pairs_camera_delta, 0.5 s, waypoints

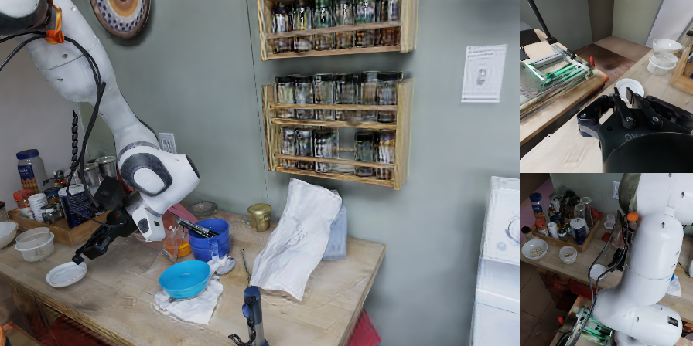R -427 196 850, -79 61 6, -19 -33 92, 24. Camera 521, -9 -93 -34

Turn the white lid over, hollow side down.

position x=-56 y=+63 z=+9 rotation rx=-0.8 ry=+1.8 rz=+4.5 grip=+1
